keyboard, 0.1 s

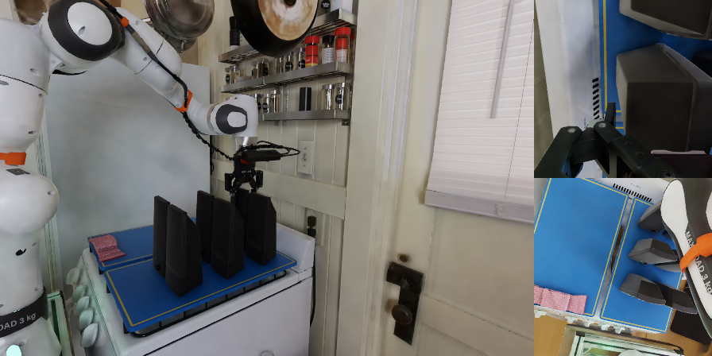R -72 240 917, 0 100 1, -77 1 -64, 73. Camera 444, 0 17 99, 100 -3 0

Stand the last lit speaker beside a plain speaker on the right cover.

> a1 r3 s1 z13
